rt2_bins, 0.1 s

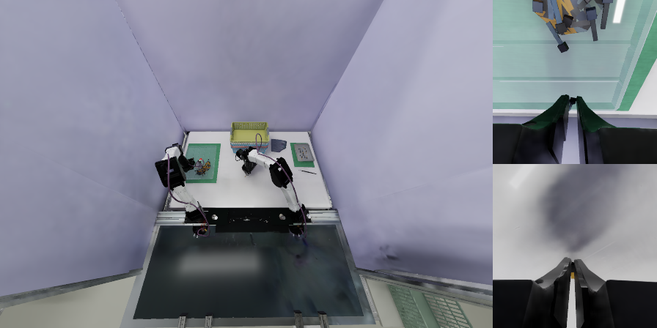R 310 0 30, 10 -13 -99, -64 -77 4, 6. L 333 457 37, 0 -13 -99, -100 -4 1, 8. Camera -169 17 954, 52 -1 -85, -1 -100 1

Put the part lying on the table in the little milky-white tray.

0 128 128 128 128 128 128 250 128 128 128 128 128 128 251
